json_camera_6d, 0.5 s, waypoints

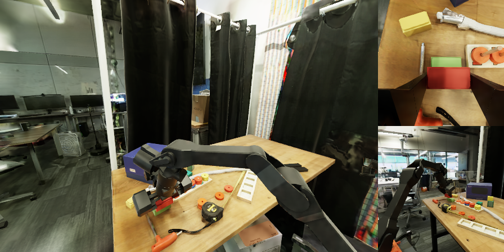R -93 265 480, -21 78 59, 81 -19 55, 59. Camera 429, -3 -97 -25
{"arm": {"position": [-0.093, 0.265, 0.480], "rotation": [-0.545, -0.593, 0.593, 0.811, -0.194, 0.552], "gripper": 0.059}}

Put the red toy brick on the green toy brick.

{"arm": {"position": [-0.097, 0.264, 0.488], "rotation": [-0.545, -0.590, 0.596, 0.811, -0.191, 0.553], "gripper": 0.018}}
